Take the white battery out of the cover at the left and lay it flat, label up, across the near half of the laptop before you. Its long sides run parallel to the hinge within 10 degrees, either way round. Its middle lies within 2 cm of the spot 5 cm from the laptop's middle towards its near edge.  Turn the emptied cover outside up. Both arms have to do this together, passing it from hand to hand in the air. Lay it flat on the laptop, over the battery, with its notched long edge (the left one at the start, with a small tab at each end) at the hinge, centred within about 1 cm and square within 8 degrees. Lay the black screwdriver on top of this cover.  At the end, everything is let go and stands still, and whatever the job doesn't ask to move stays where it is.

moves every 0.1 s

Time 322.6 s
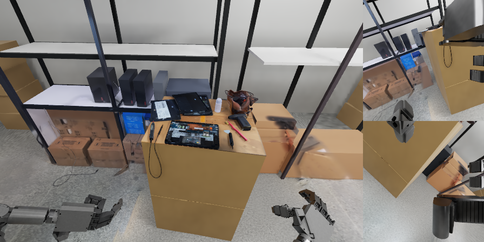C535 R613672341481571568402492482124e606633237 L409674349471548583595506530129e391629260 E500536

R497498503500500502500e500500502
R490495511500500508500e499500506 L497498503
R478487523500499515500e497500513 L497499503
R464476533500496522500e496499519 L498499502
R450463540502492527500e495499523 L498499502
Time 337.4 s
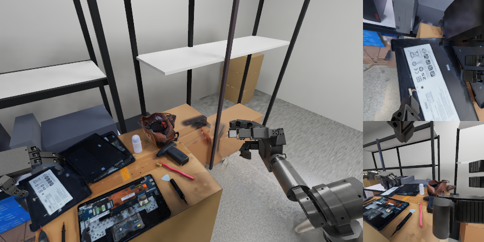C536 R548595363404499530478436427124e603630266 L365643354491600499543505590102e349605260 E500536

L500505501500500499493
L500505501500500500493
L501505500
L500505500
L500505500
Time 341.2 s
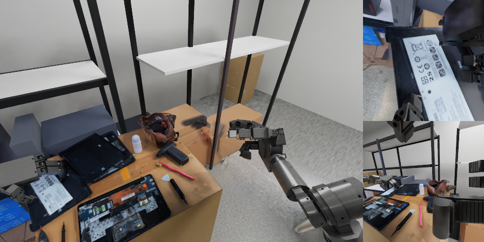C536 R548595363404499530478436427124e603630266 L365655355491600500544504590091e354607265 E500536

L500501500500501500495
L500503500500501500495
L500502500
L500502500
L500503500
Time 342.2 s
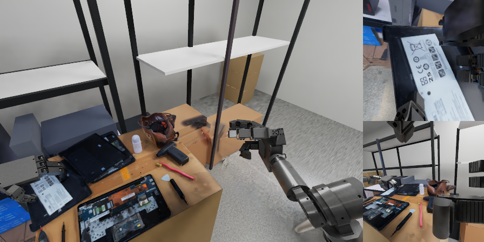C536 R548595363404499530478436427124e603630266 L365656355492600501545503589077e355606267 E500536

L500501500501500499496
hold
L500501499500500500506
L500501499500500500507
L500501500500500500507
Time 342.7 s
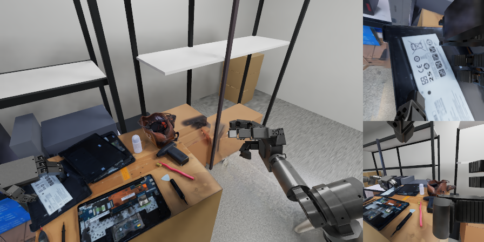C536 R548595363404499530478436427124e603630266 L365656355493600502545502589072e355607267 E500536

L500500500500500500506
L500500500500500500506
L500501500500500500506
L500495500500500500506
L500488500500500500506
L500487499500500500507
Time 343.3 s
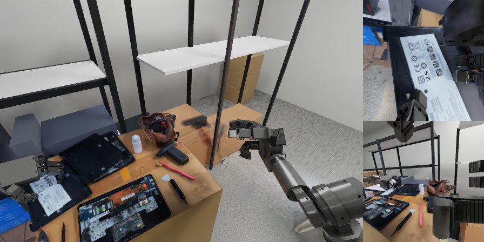C536 R548595363404499530478436427124e603630266 L366654355492600501545503589066e354607266 E500536

L500487499
L500487500
L499487500
L499493500
hold
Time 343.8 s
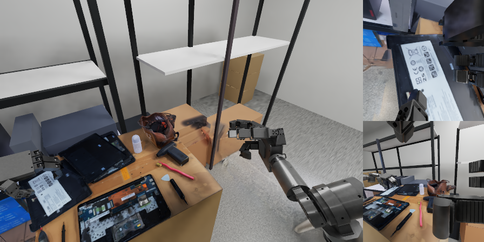C536 R548595363404499530478436427124e603630266 L365648355492600501545503589067e352606264 E500536

hold
hold
L500501500500500500514
L500504499500500500514
L499505499500500500518
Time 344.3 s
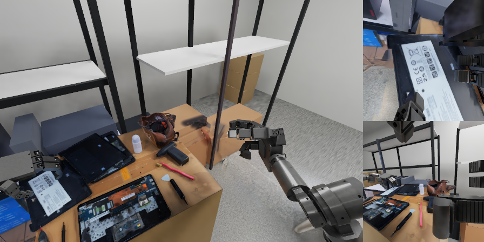C536 R548595363404499530478436427124e603630266 L365649355492600501545503589082e352606264 E500536

L499505499499501500514
L500505500499501500511
L500505500500500501507
L500506500
L500506500
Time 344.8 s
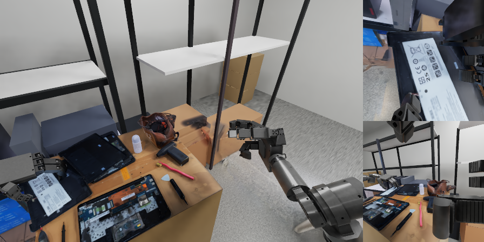C536 R548595363404499530478436427124e603630266 L365652354491600500545504589095e353606265 E500536

L500504500
L500503500500500500496
L500503500
L500503500
L500503500
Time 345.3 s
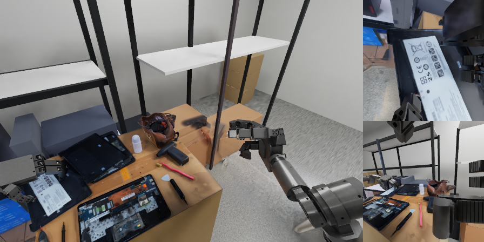C536 R548595363404499530478436427124e603630266 L365654354491600500545504589093e353606265 E500536

L500503499
L501503500
L501503500500500500494
L500503500500500500494
L500503500
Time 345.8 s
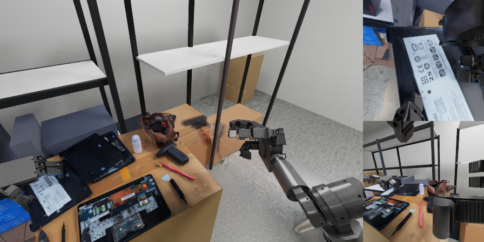C536 R548595363404499530478436427124e603630266 L365655354491600500545504589085e354606266 E500536

L500502500
L500502500
L500503500
L500503500
L500503499
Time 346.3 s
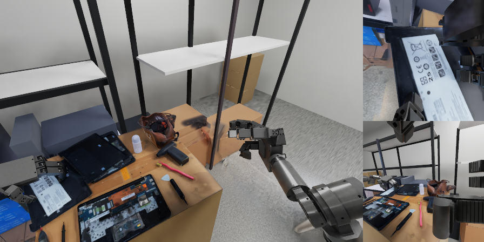C536 R548595363404499530478436427124e603630266 L365655355491600500545504589085e354606267 E500536

L500503499
L500502500
hold
hold
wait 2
L500501500500500499491
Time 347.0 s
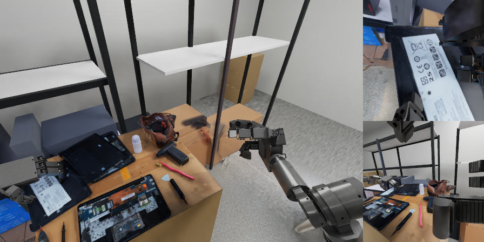C536 R548595363404499530478436427124e603630266 L365656355492600500545503589082e354606267 E500536

L500501500501500499491
L500500500501500500495
L500501500501500500493
hold
L500500500500500500505
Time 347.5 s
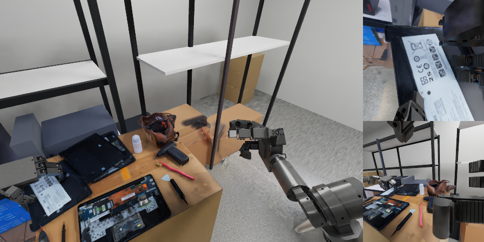C536 R548595363404499530478436427124e603630266 L365656355492600501545502589073e355606267 E500536

L500500500500500500505
L499501500500500500506
L500501500500500499506
L500500500500500499505
L500501500500500500505
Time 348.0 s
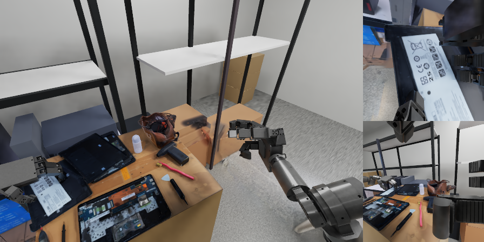C536 R548595363404499530478436427124e603630266 L365656355493600501545502589073e355606268 E500536

L500501500500500500505
L499500500500500500515
L499500500500500500515
hold
hold
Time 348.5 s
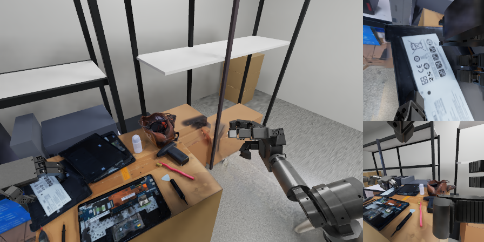C536 R548595363404499530478436427124e603630266 L365656355493600501545502589078e355606268 E500536

hold
hold
hold
hold
L500500500500500500511
L500500500500500500511
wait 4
L500501500
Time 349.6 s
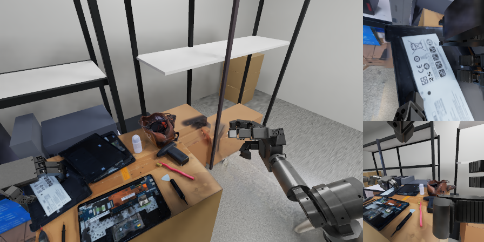C536 R548595363404499530478436427124e603630266 L365656355493600501545502589082e355606268 E500536

L500501500501500499500
hold
L500501500502500499500
hold
hold
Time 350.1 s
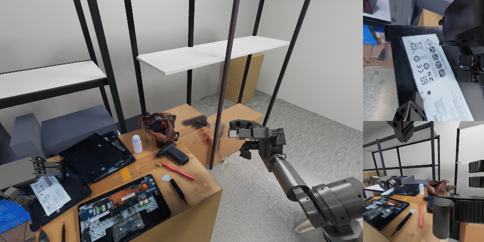C536 R548595363404499530478436427124e603630266 L365656355495600503545499589082e355606268 E500536

hold
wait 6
L500501500500500501496
hold
hold
hold
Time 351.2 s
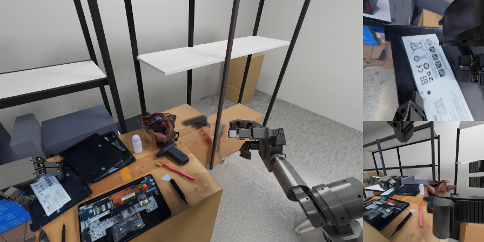C536 R548595363404499530478436427124e603630266 L365656355494600503545500589081e355606268 E500536

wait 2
L499501500499500501500
L500500501498500502500
L500500501497500502500
L500500500497500502500
hold
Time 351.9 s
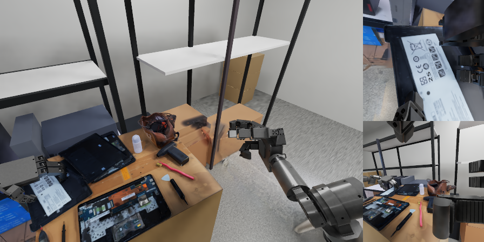C536 R548595363404499530478436427124e603630266 L365656355491600500545504589081e354606267 E500536

hold
hold
hold
L500502500
L499503500
L499502499501500499500
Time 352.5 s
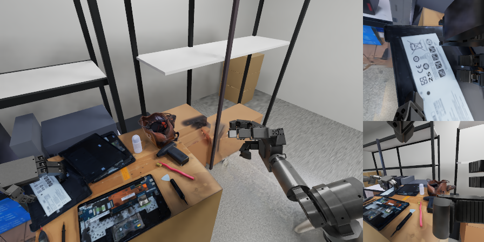C536 R548595363404499530478436427124e603630266 L365656355492600500545504589081e354606268 E500536

L499501499
hold
L499501499501500500495
L498501498502500499495
L498501498
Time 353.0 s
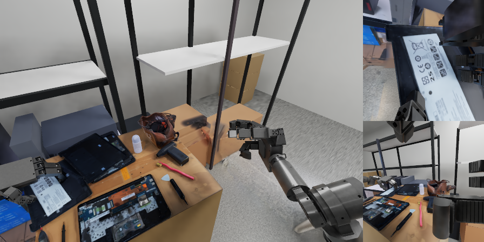C536 R548595363404499530478436427124e603630266 L364656354494600502545501589074e355606268 E500536

L499501498
L499501498501500499496
L498501498
hold
L500501500501500500505
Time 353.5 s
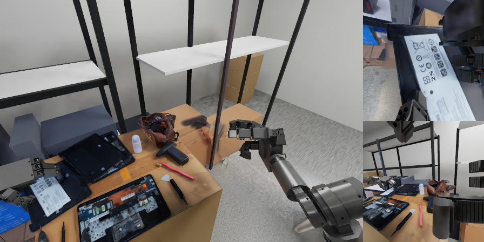C536 R548595363404499530478436427124e603630266 L364656354495600504546499589071e355606268 E500536

L500501500501500500505
L500501500500500500506
L499501500500500500505
hold
L500501500500500501505
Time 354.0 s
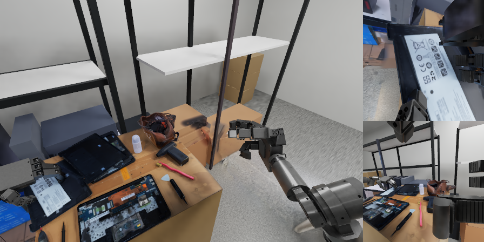C536 R548595363404499530478436427124e603630266 L364656354496600504546498589070e355606268 E500536

L500501500500500501505
L499501500500500500505
L499501500499500500505
L500501500499500501505
L500501500500500501505
